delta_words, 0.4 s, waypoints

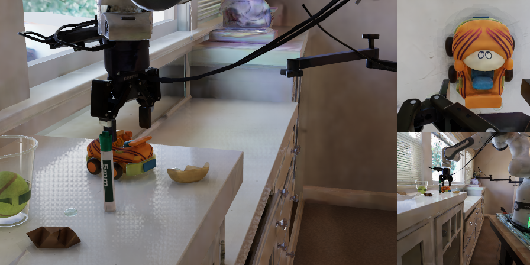R -119 288 953, -1 100 1, 55 0 84, 88. Camera 354, 0 29 96, 100 0 0

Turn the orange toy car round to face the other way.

R right 2 up 69 near 1 ccw 1 tipright 1 close 1
